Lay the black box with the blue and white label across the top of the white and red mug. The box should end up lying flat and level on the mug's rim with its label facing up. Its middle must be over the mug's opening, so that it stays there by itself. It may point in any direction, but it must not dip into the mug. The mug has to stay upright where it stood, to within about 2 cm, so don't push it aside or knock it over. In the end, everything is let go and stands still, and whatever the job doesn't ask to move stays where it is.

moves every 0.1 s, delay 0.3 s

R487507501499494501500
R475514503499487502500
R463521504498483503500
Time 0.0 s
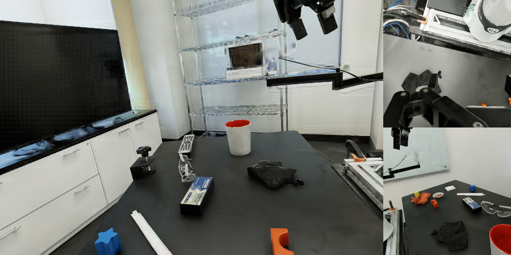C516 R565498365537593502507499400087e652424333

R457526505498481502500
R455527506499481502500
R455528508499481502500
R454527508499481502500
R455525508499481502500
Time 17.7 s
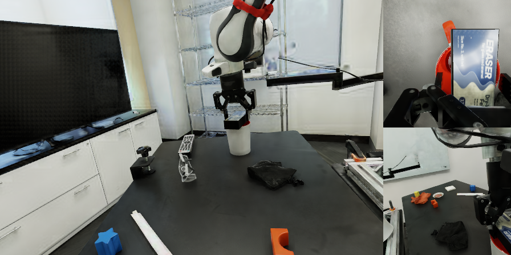C516 R536555441507599514587501451074e591420358

hold
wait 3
R499490499500500500514
R499480498500500500514
R498463495500500500511
R498448492
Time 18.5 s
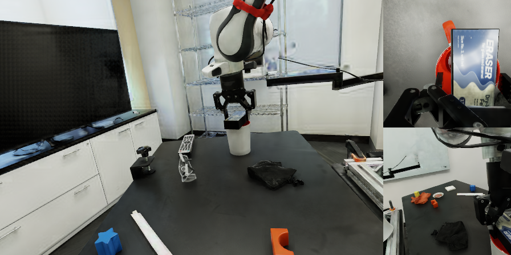C516 R536555441507599514587501451077e592420358

R499443490
R500443489
R501460491
R503476493
R503490495500501497500
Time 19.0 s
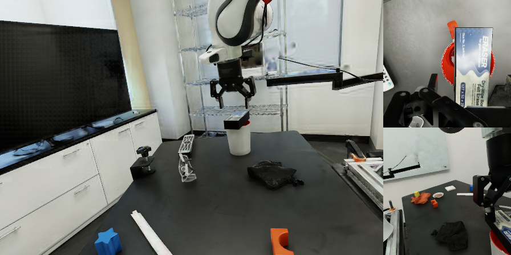C516 R534541440504599515588503452087e599418355

R503497496500501496500
R503499496499501496500
R503499496499501496500
R501499498
R500498500
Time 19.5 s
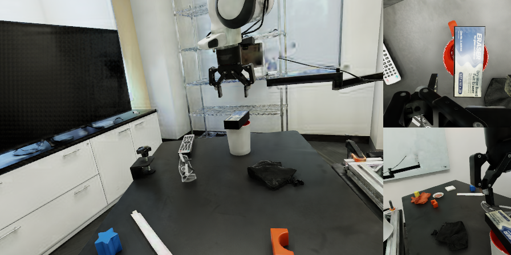C516 R534535439504599515587504452087e604416352

R500498502
R501499503
R501500503
R501501502
hold
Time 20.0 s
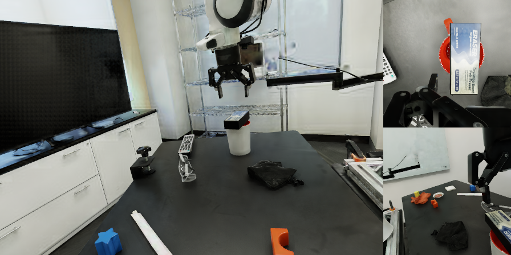C516 R535535438507599514587501451087e604416352

hold
hold
hold
hold
hold
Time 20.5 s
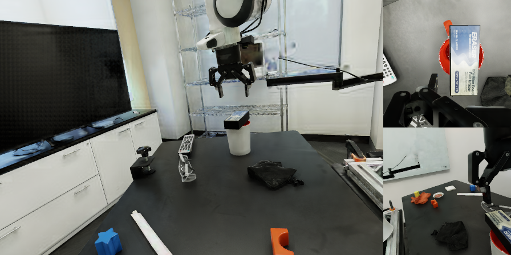C516 R535535438507599514587501451087e604416352

hold
hold
hold
hold
hold
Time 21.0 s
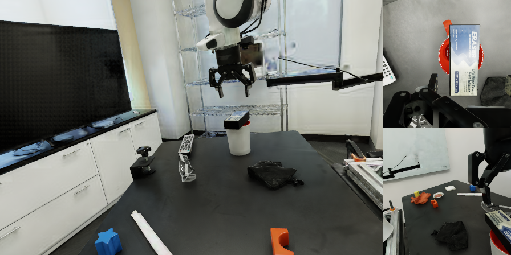C516 R535535438507599514587501451087e604416352

hold
hold
hold
hold
hold
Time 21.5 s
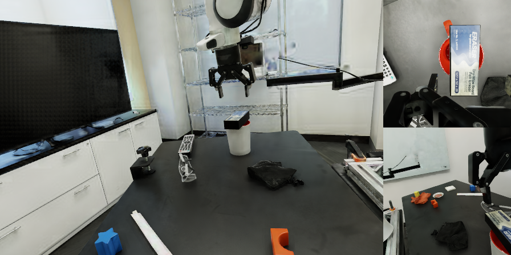C516 R535535438507599514587501451087e604416352

done
